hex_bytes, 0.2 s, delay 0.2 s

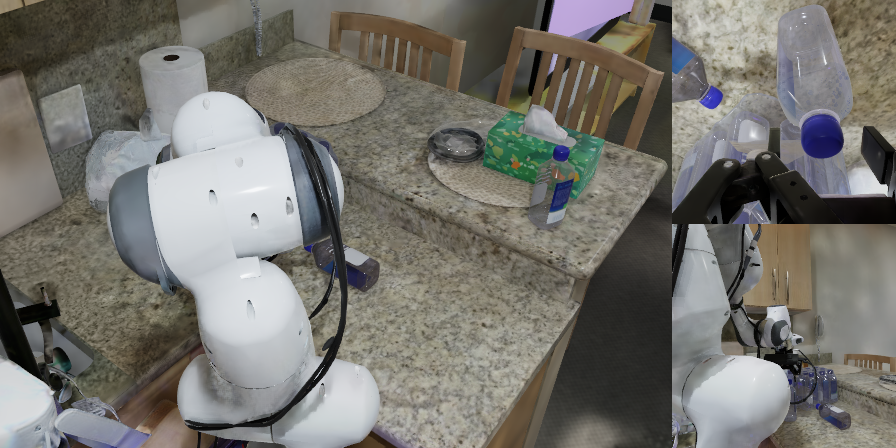R -164 801 1011, -7 90 42, -98 1 -18, 60. Camera 984, 0 62 78, 100 0 0

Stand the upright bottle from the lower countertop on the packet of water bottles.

7FF8017FB800800800517
